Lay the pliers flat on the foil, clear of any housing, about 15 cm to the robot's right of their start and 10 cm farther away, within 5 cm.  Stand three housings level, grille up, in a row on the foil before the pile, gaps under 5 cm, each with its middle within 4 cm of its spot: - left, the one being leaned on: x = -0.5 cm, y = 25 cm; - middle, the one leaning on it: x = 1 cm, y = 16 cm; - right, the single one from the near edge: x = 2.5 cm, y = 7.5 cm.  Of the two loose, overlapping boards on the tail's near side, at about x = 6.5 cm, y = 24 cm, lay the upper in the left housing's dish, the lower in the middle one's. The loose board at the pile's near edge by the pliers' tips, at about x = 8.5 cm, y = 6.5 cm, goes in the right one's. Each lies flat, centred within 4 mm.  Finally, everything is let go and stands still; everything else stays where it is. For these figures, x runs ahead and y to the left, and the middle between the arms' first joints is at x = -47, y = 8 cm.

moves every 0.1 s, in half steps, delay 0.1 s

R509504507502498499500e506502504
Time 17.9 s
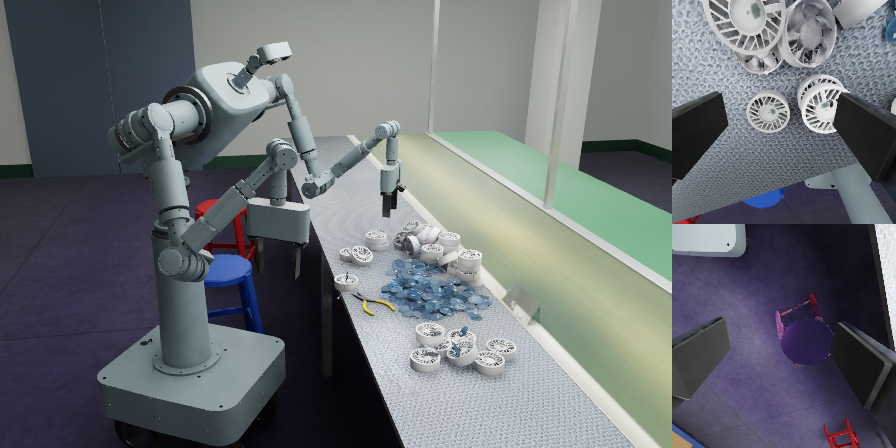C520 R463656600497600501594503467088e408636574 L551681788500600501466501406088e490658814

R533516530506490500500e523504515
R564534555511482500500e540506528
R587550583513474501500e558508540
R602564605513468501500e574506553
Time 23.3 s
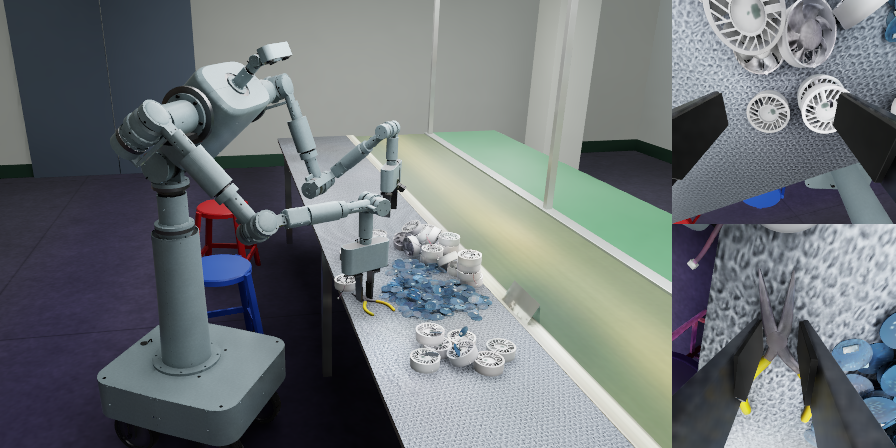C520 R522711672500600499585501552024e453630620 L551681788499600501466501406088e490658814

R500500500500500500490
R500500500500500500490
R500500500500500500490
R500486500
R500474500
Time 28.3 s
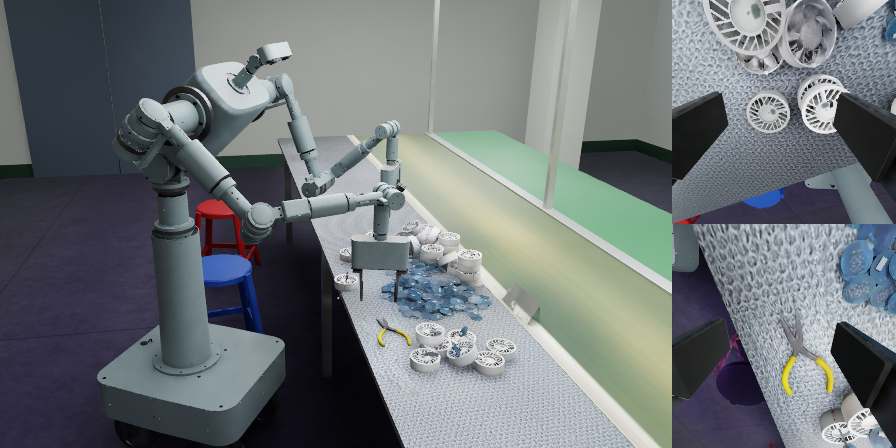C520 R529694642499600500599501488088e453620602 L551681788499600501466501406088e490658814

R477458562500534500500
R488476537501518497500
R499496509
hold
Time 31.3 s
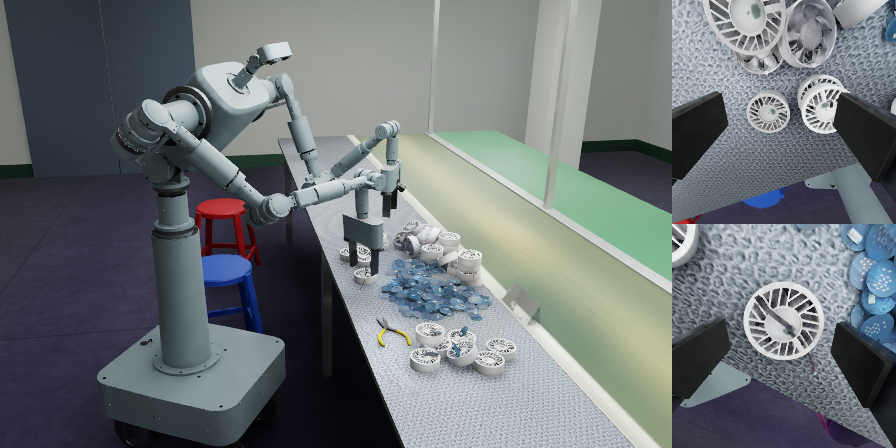C520 R524702706505600505566501424088e459625641 L551681788499600501466501406088e490658814

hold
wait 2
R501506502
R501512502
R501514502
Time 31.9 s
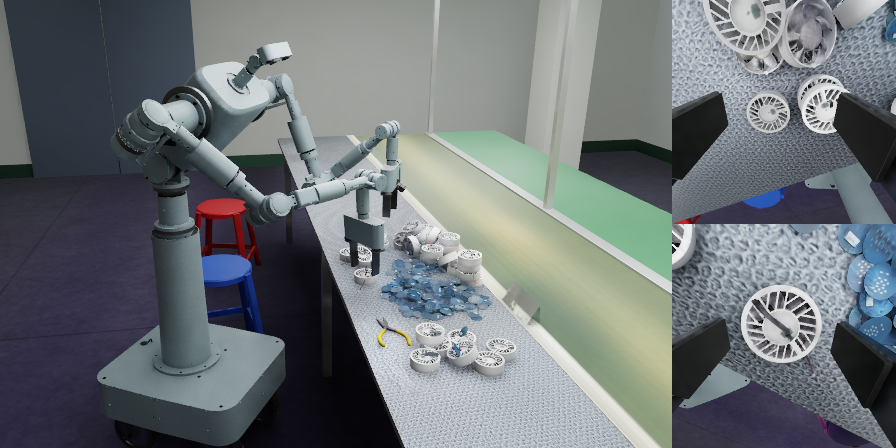C520 R524703706505600505565500424088e459625641 L551681788499600501466501406088e490658814

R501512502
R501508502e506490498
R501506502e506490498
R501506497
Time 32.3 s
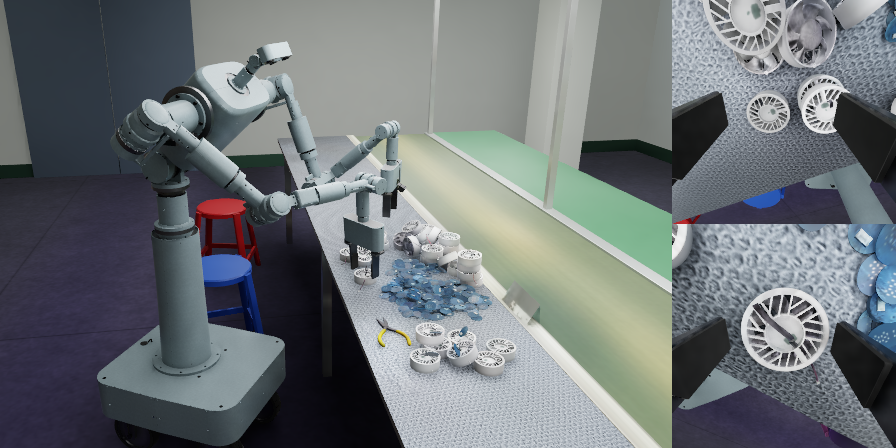C520 R524705707505600505566501425088e459625642 L551681788499600501466501406088e490658814

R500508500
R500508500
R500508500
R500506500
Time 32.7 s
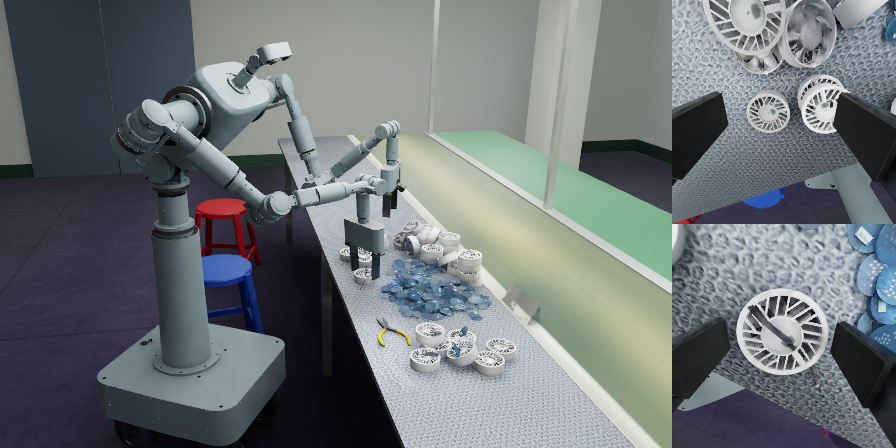C520 R524706707505600505565501424088e459625642 L551681788499600501466501406088e490658814

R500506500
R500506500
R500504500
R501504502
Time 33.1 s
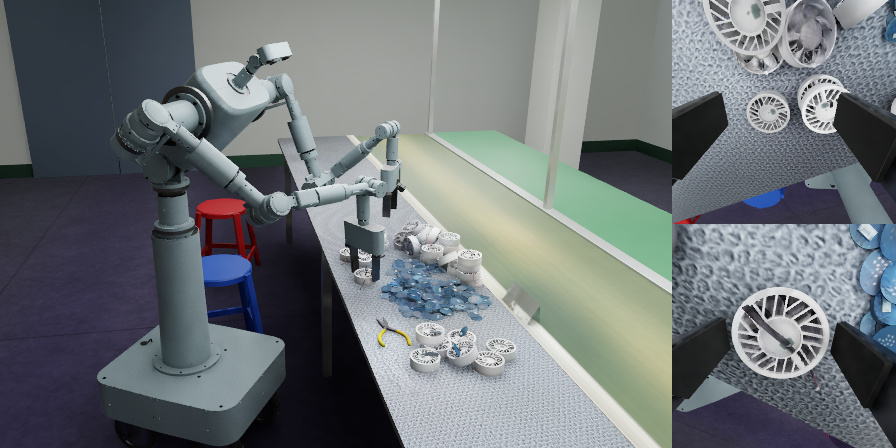C520 R524708706505600505565501424088e459625642 L551681788499600501466501406088e490658814

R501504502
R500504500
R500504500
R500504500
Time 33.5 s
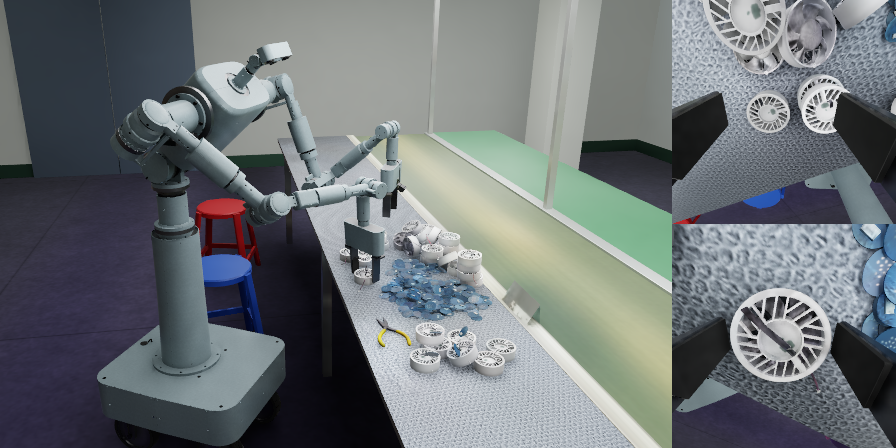C520 R524709706505600505565501424088e459625642 L551681788499600501466501406088e490658814

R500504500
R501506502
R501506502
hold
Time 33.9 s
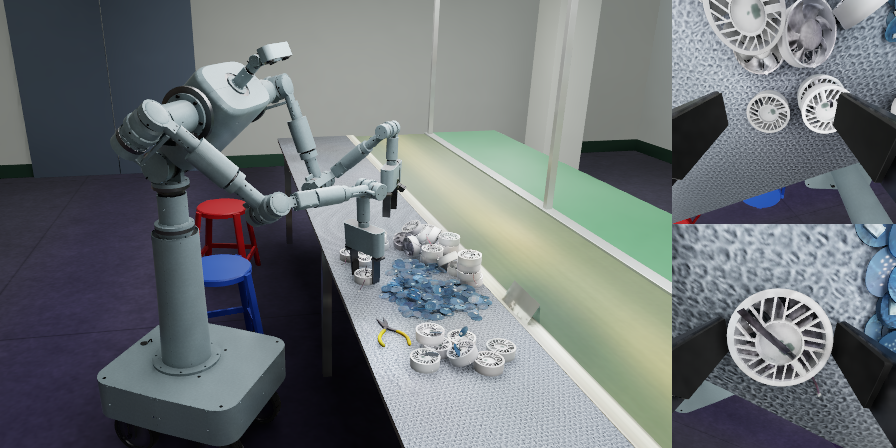C520 R525710706505600505565501424088e459625642 L551681788499600501466501406088e490658814

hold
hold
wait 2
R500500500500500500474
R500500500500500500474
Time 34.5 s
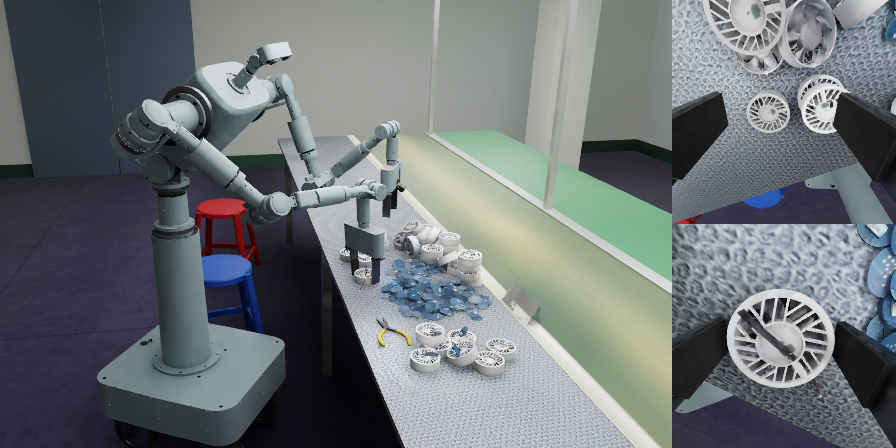C520 R525710707505600505565501424081e459625643 L551681788499600501466501406088e490658814

R500500500500500500488
R500500500500500500488
R500500500500500500488
R499482496
R498464494
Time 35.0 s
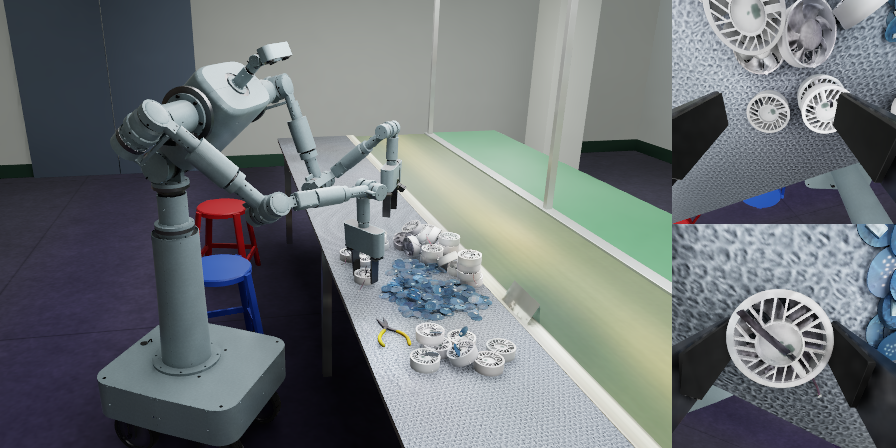C520 R524709707504600505566501425075e459625642 L551681788499600501466501406088e490658814

R501476497
R502494499
hold
hold
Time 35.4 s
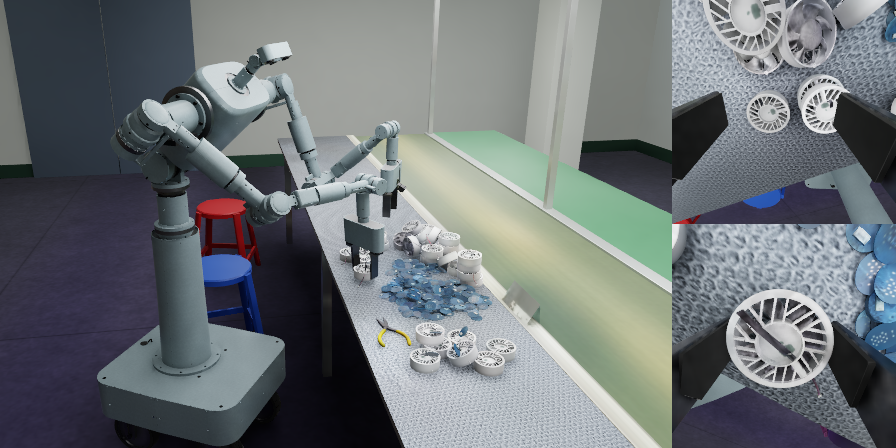C520 R524706706505600505566500425075e459625640 L551681788499600501466501406088e490658814

R497502486500506500490e496506491
R491506454500524500490e488520462
R484510423500542500490e476532436
R477510406498550501490e468536422
R475508411498546501490e467530429
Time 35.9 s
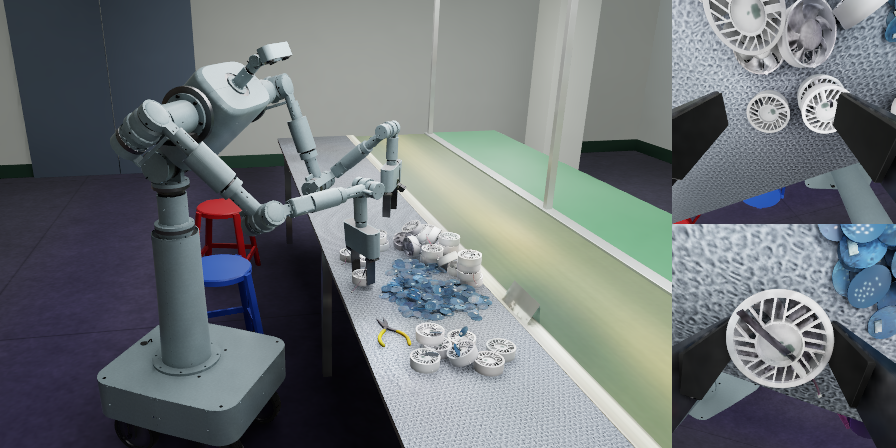C520 R522706695506600503546500411075e456629632 L551681788499600501466501406088e490658814

R484504440500528500490e475520450
R493502475500510500490e490508478
R499500496
hold
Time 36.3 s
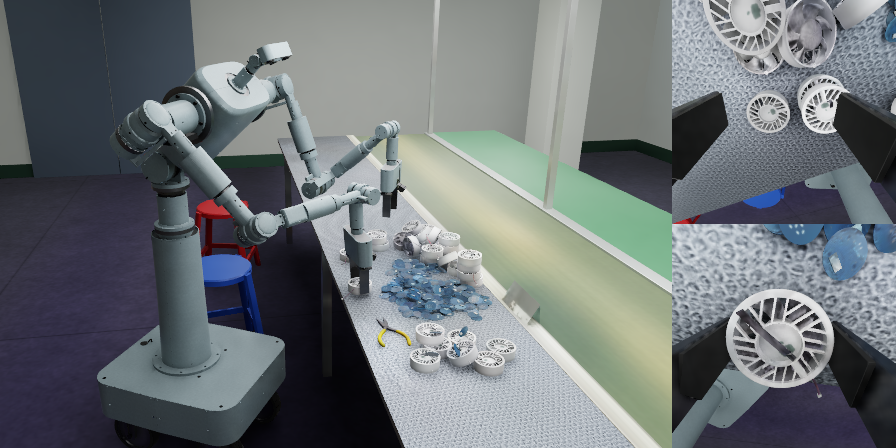C520 R519707684506600501529500404075e452633623 L551681788499600501466501406088e490658814

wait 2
R500502500
R500504500
R498506501
R499506503
R500504500
R500504500
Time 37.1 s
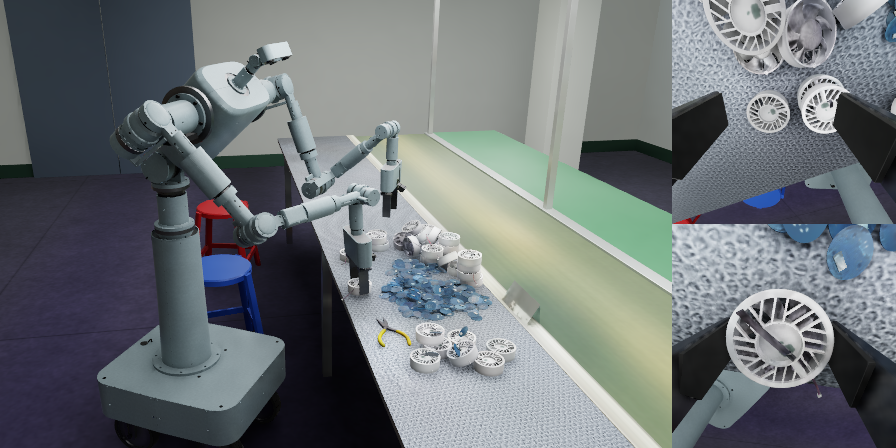C520 R519708684506600502529500404075e451633623 L551681788499600501466501406088e490658814

R500506500
R500504500
R500504500
R500504500
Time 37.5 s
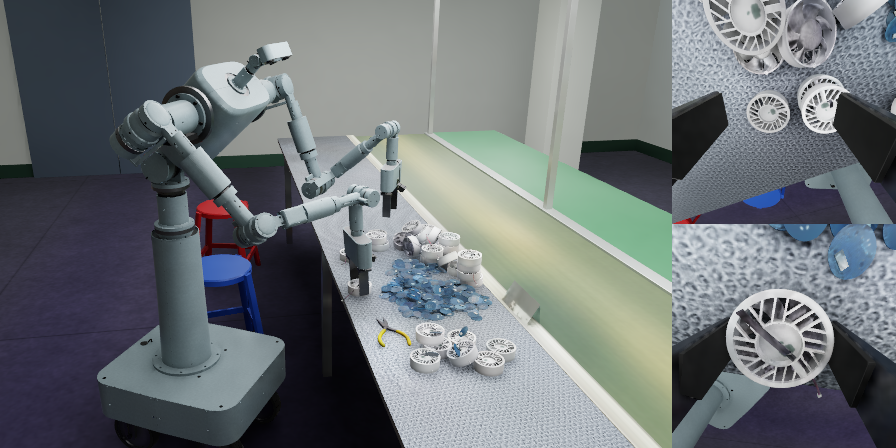C520 R519709684506600502529500404075e451633623 L551681788499600501466501406088e490658814

R498504501
R500506500
R500504500
hold
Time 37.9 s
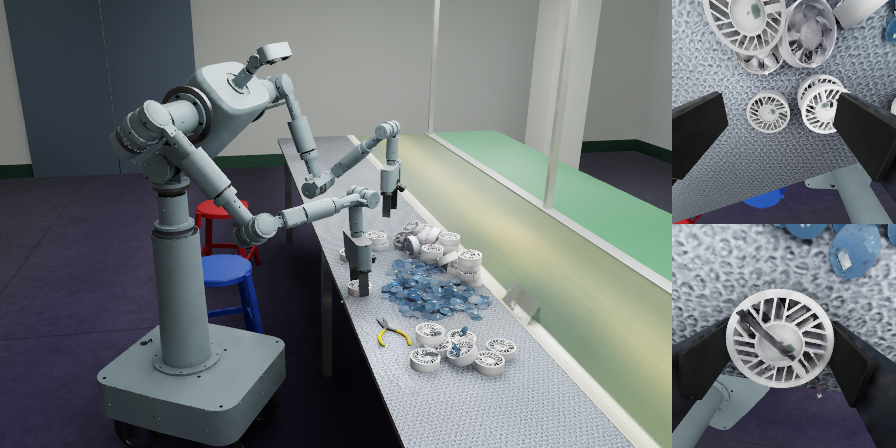C520 R519710684506600502529500404075e451634623 L551681788499600501466501406088e490658814

hold
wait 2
R500500500500500500514
R500498500500500500514
R500498500
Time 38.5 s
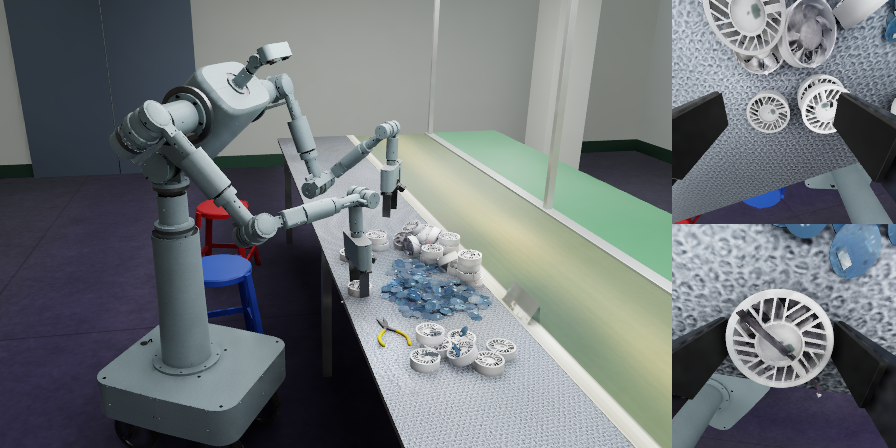C520 R519710684506600502529500404086e451633623 L551681788499600501466501406088e490658814

R501496502
R500470500
R500444500
R503464501
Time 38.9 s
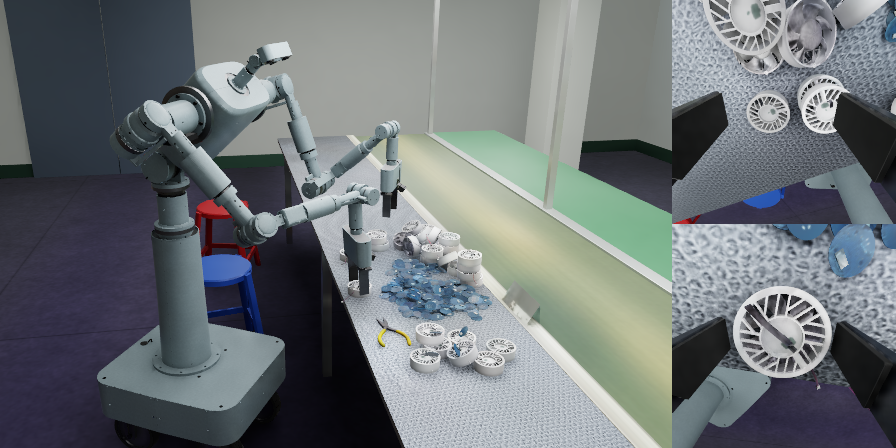C520 R518706684506600502530500404088e452633623 L551681788499600501466501406088e490658814

R502492499
hold
hold
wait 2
R533476481499506503460
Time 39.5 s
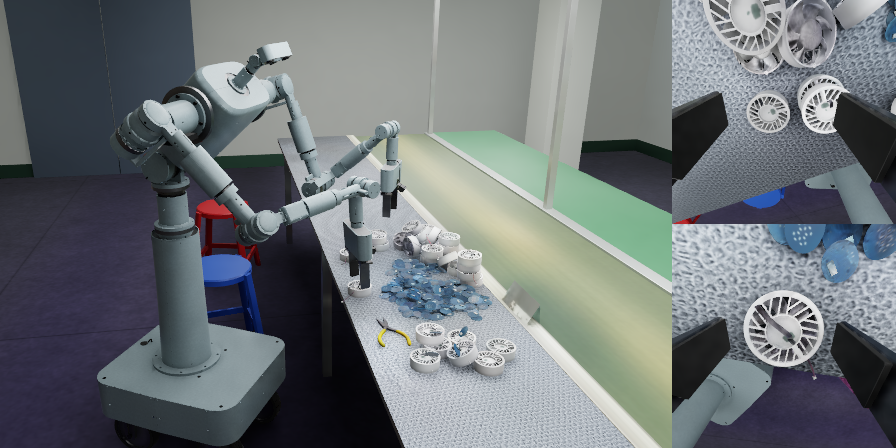C520 R519703685506600502530500404088e454629623 L551681788499600501466501406088e490658814

R566454464498512507460
R578442462499514509473
R578442462498514507489
R543466479499508503495
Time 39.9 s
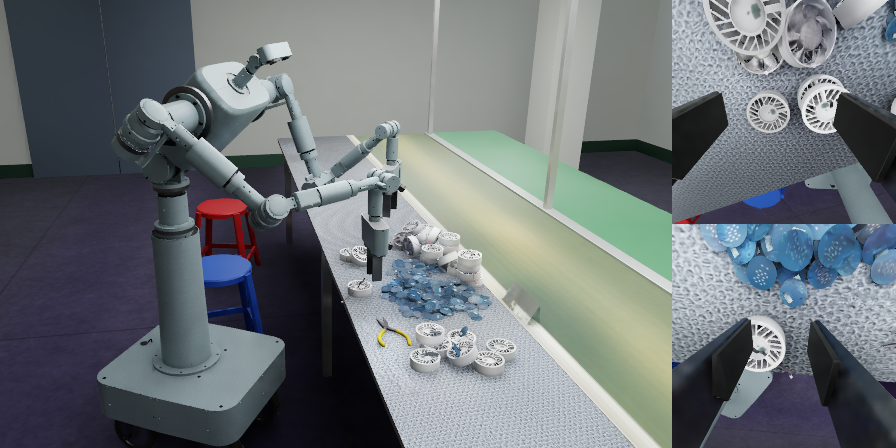C520 R531694677501600500521500402045e460621626 L551681788499600501466501406088e490658814

R509490496e511478500
Re506490498
hold
hold
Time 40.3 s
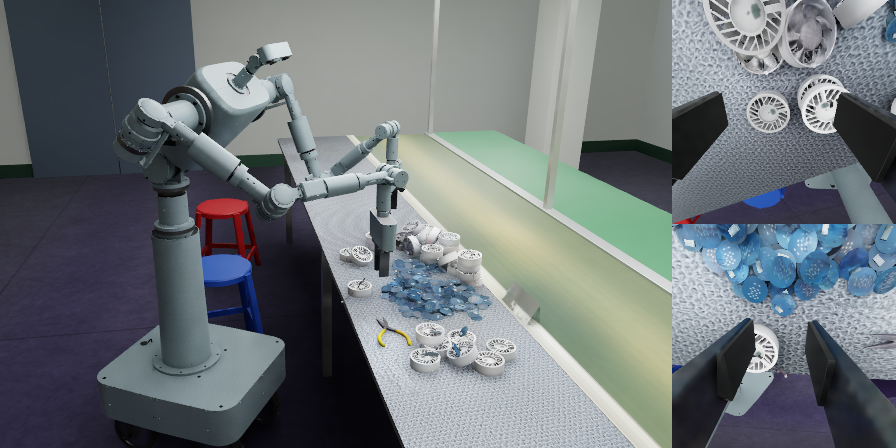C520 R534691676500600500519500402043e463615627 L551681788499600501466501406088e490658814

hold
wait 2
R503536503e500504511
R507604502e497516525
R501614497e494520528
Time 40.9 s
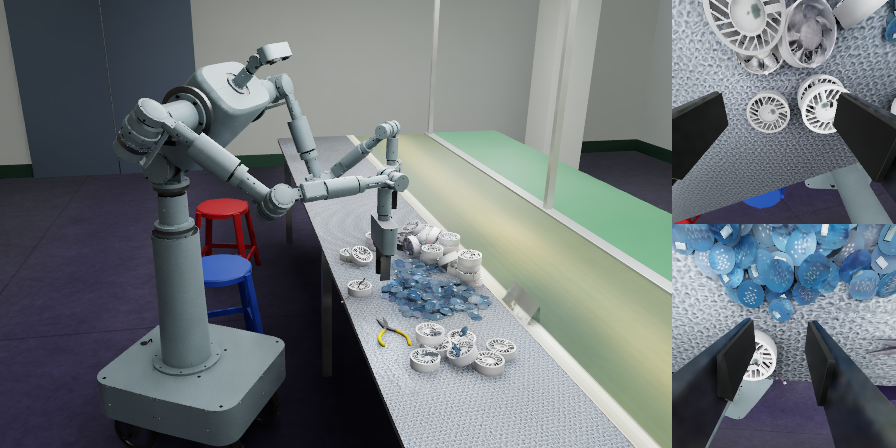C520 R536698676501600500519500402043e463616628 L551681788499600501466501406088e490658814

R493554498e497510516
R496510501
hold
hold
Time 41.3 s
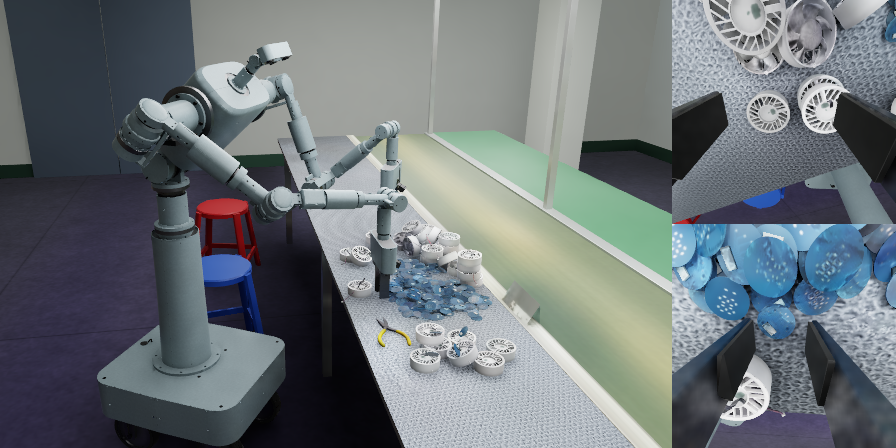C520 R535709675500600500519500402043e462618630 L551681788499600501466501406088e490658814

hold
R501502502
R499502503
R499502503
R501504502
R499506503
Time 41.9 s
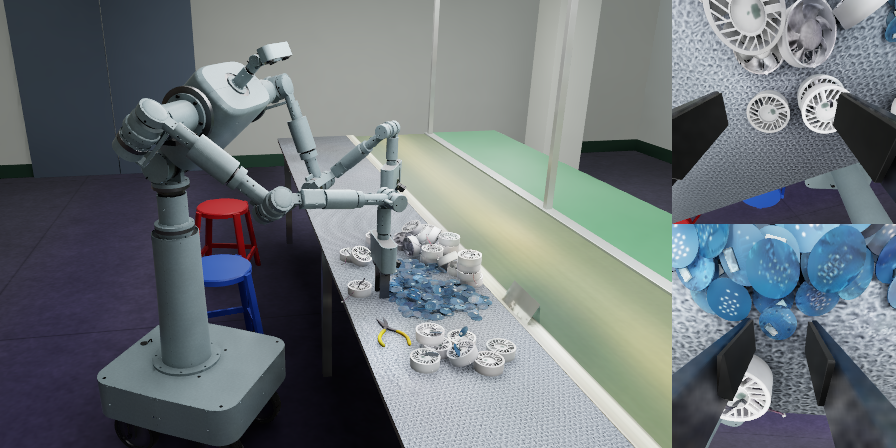C520 R535709676500600500519500402043e462618631 L551681788499600501466501406088e490658814

R499504503
R499504503
R501504502
R501504502
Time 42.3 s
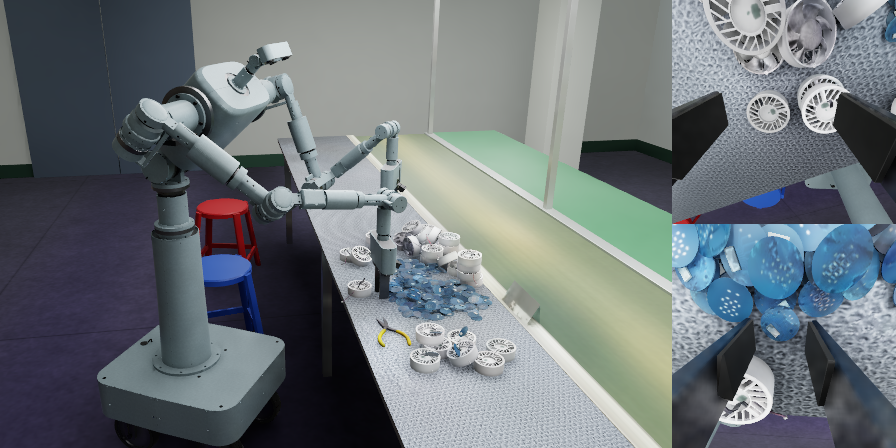C520 R535710676500600500519500402043e462618631 L551681788499600501466501406088e490658814

R500504500
R500506500
R500506500
R500504500
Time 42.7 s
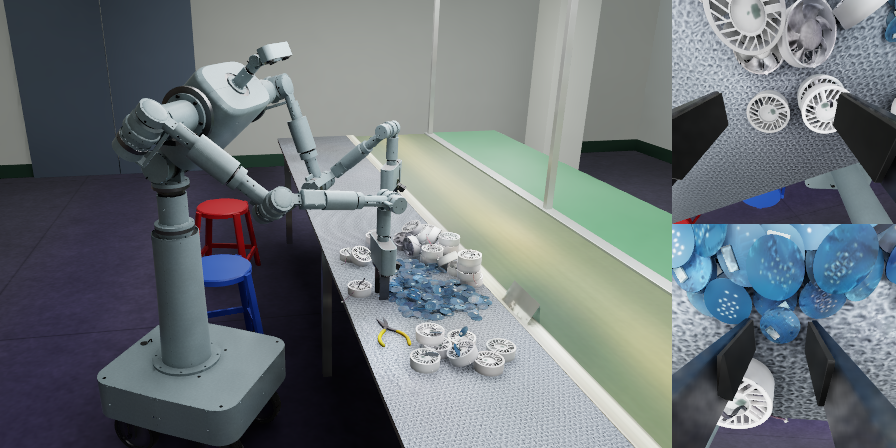C520 R535711676500600500519500402043e462618632 L551681788499600501466501406088e490658814

R500504500
R500506500
R500506500
R500504500
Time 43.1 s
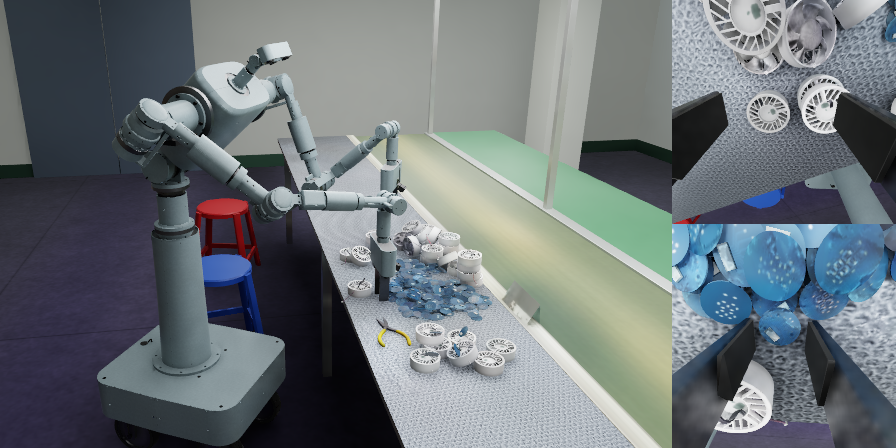C520 R535712676500600500519500402043e462619632 L551681788499600501466501406088e490658814

R500504500
R500500500
R500500500
hold
R500500500
R499498498
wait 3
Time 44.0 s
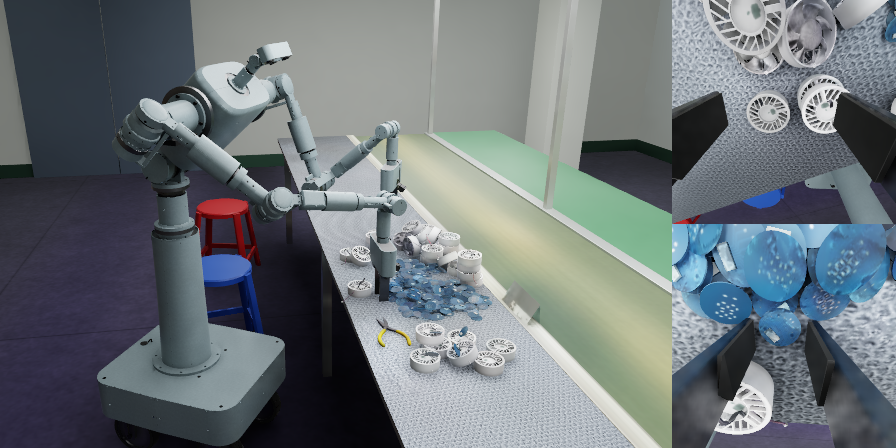C520 R535712676500600500519500402042e462619632 L551681788499600501466501406088e490658814

hold
R501500502500500500483
R500500500500500500483
R500498500500500500495
hold
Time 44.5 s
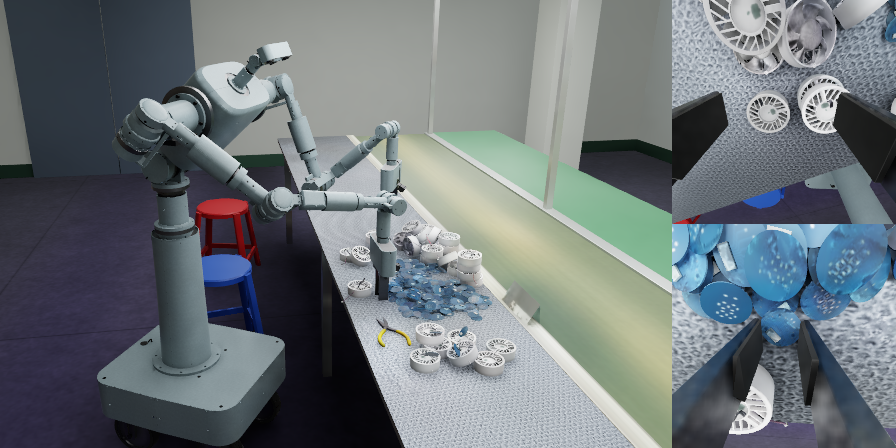C520 R535712676500600500519500402029e462619632 L551681788499600501466501406088e490658814

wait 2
R500486500500500500506
R500472500
R497456499
R493444498
R497466499
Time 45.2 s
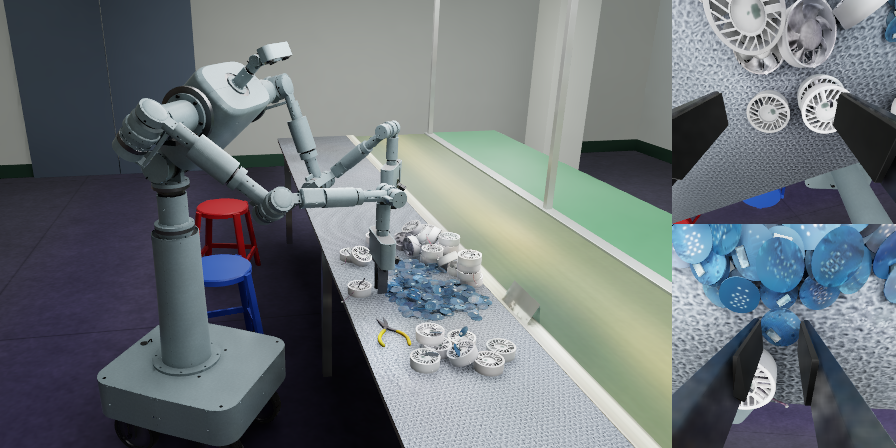C520 R534705677500600500519500402029e462618630 L551681788499600501466501406088e490658814

R502492499
hold
hold
R489502506e495508498
R466504517e484528491
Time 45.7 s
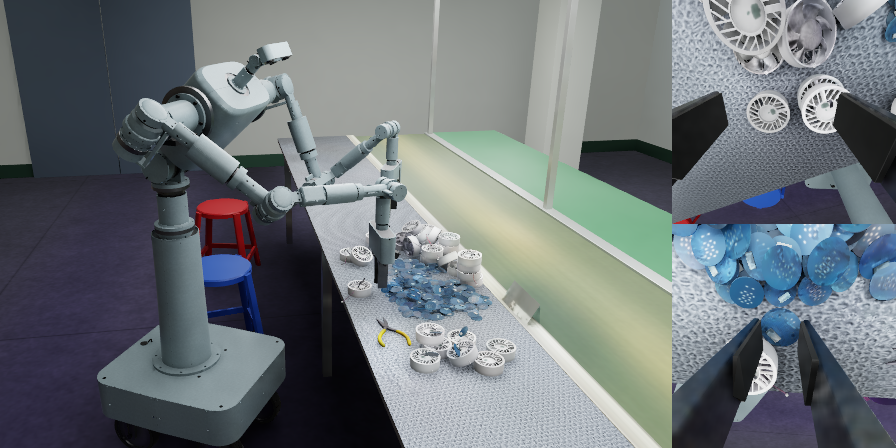C520 R533702677500600500519500402029e461620628 L551681788499600501466501406088e490658814

R440506527e470548488
R425508533e463558486
R428506529e464552490
R451502518e476534492
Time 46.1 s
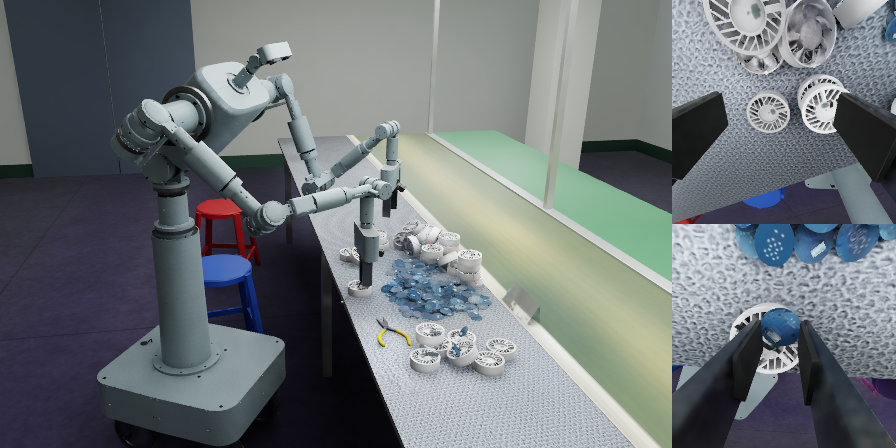C520 R521702682500600500519500402029e456627626 L551681788499600501466501406088e490658814

R481502507e490514497
hold
hold
hold
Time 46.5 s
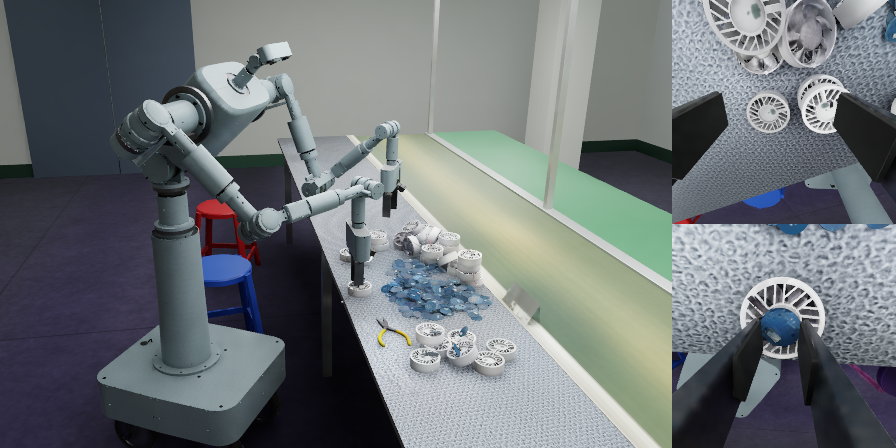C520 R517703684500600500519500402029e454631625 L551681788499600501466501406088e490658814

hold
R500502500
hold
R500504500
R498506501
R498506501
R500506500
R500504500
R497506499
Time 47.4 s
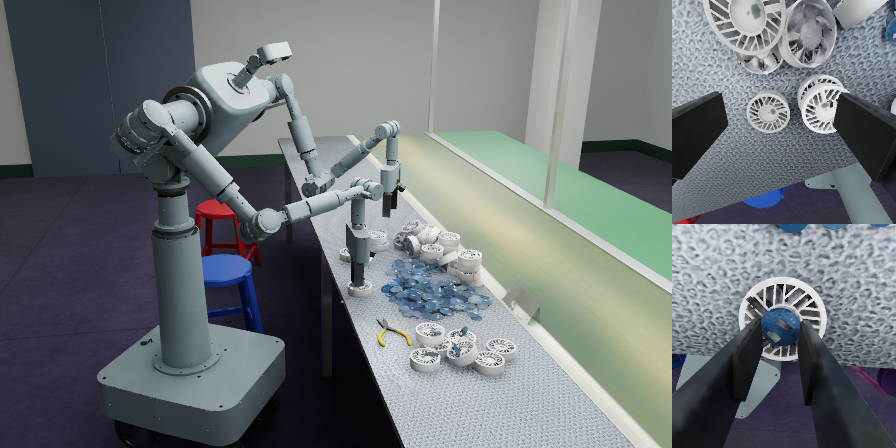C520 R517704684500600500519500402029e453631625 L551681788499600501466501406088e490658814

R497506499
R500504500
R500504500
hold
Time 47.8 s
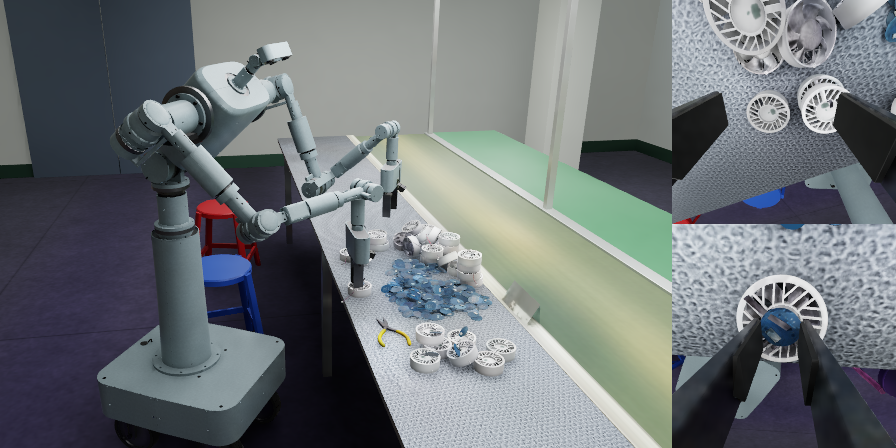C520 R516705684500600500519500402029e453631625 L551681788499600501466501406088e490658814

hold
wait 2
R500500500500500500514
R500500500500500500514
R500498500
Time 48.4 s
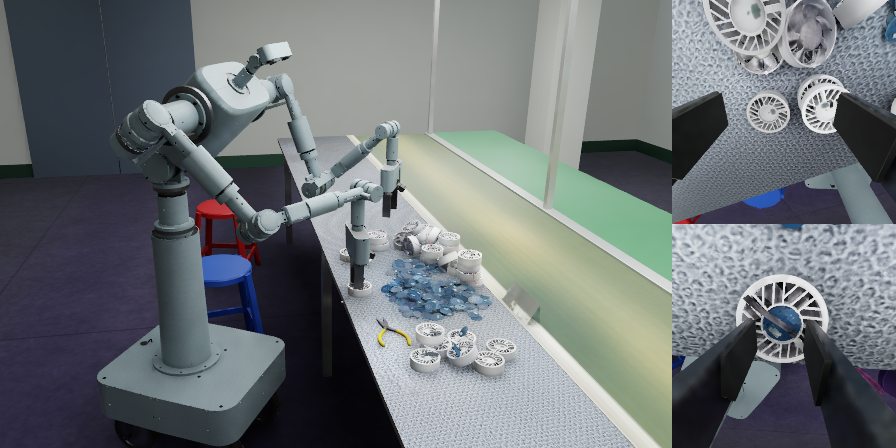C520 R516705684500600500519500402043e453631625 L551681788499600501466501406088e490658814

R500496500
R500478500
R500460500
R495454470
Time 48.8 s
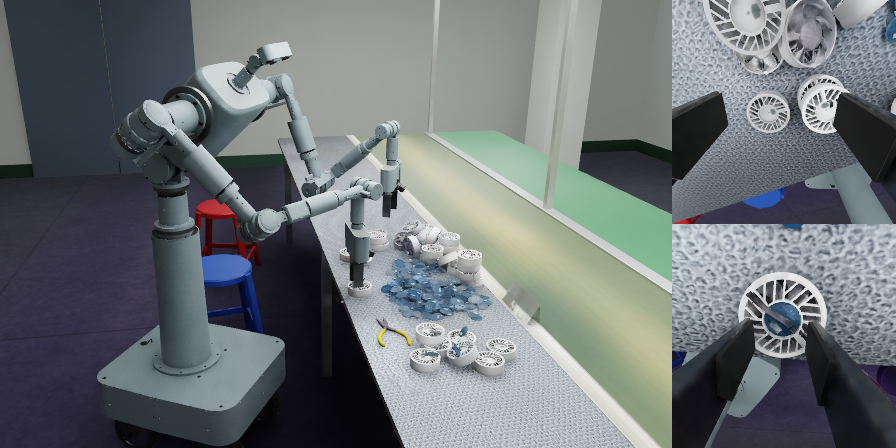C520 R516702684500600500519500402043e453631624 L551681788499600501466501406088e490658814

R486456441
R486458430
R487458432
R485458431
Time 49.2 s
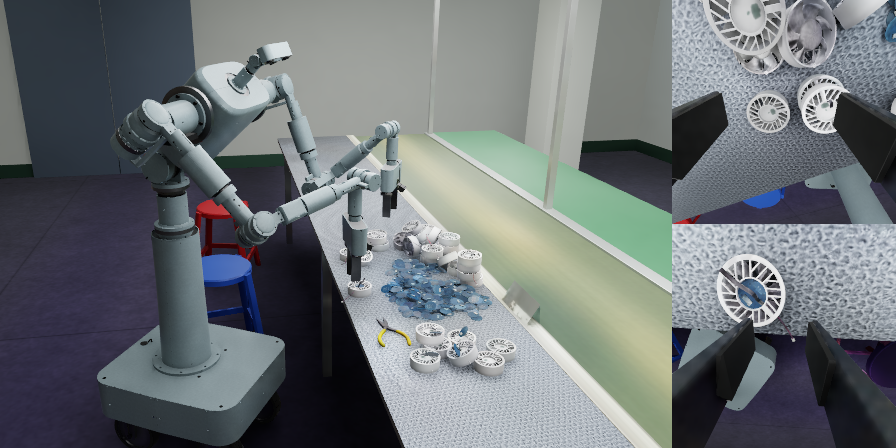C520 R513693672500600500519500402043e451629614 L551681788499600501466501406088e490658814

R485458431
R486456430
R486456430e477500457
R494476462e485506482
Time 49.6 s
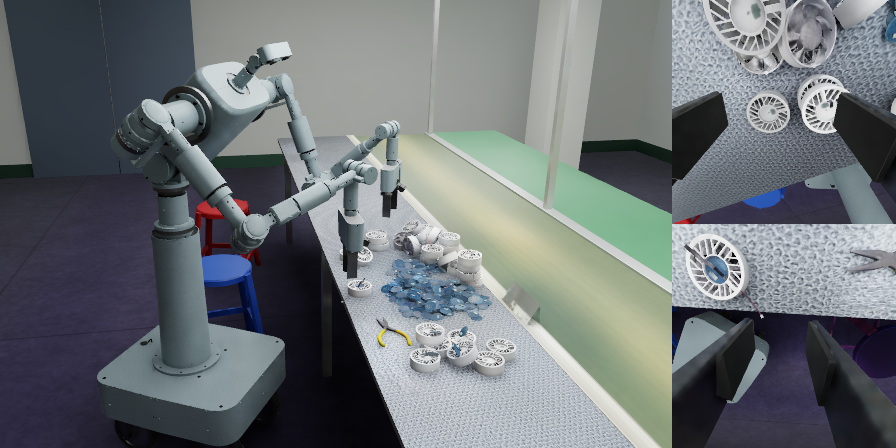C520 R510683657500600500519500402043e448627603 L551681788499600501466501406088e490658814

R499496492
hold
hold
L496506484501504502500e500500494
L482520441503518507500e502498476
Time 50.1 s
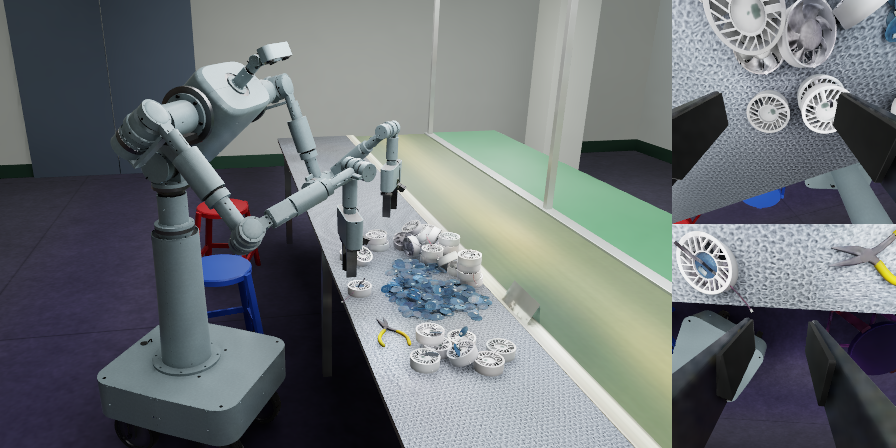C520 R509681654500600500519500402043e447628601 L551681788499600502466501406088e490658813

L462536393503532514500e505496456
L443544359506544517500e505492438
L426546348509550518500e505488430
L416542356511548517500e503486428
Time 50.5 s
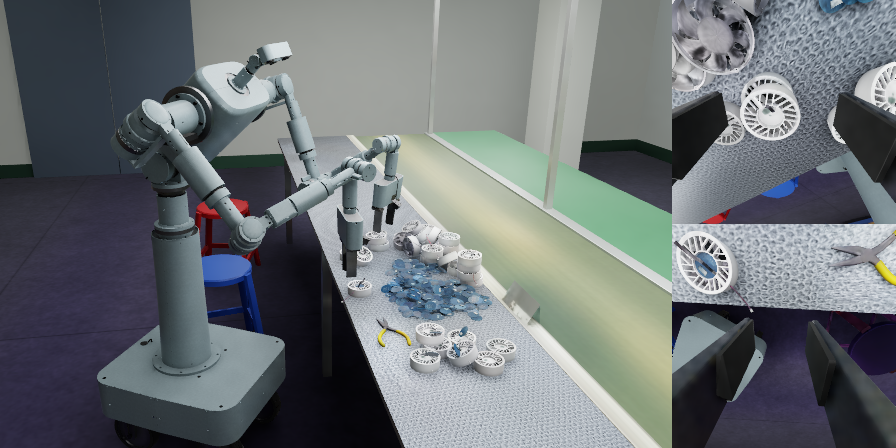C520 R509681654500600500519500402043e447628601 L541689763490599507442500418088e491656804

L418534379513544512500e501484434
L432522410511536507500e499486447
L459512449506522504500e498492467
L487504482503508501500e498498488
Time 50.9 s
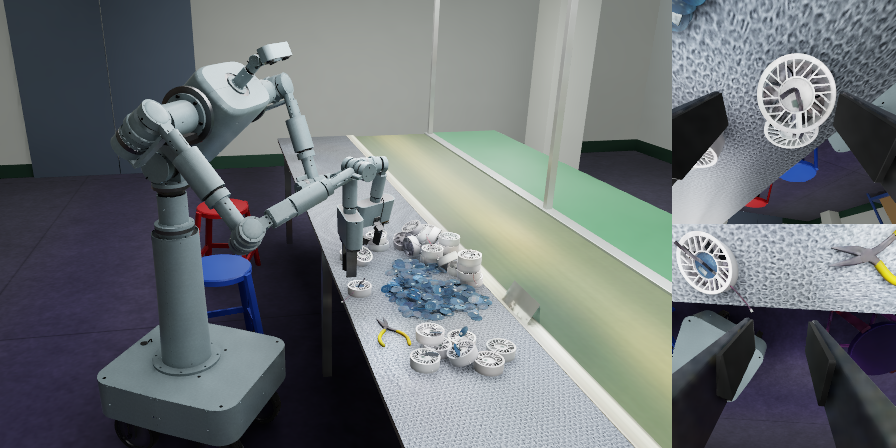C520 R509681654500600500519500402043e447628601 L525696740485597519421500439088e491654792

L499500496
hold
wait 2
L496508501
L494514500
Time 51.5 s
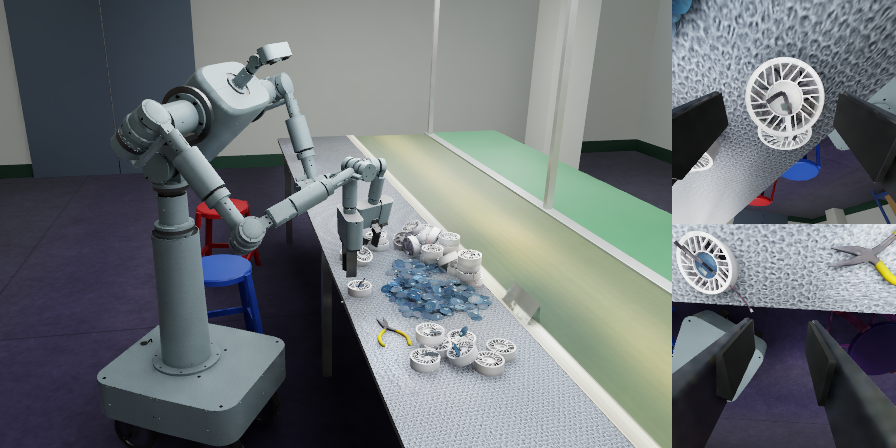C520 R509681654500600500519500402043e447628601 L525696739486597520420500441088e491653790

L494514500
L496514501
L496512501
L496510501
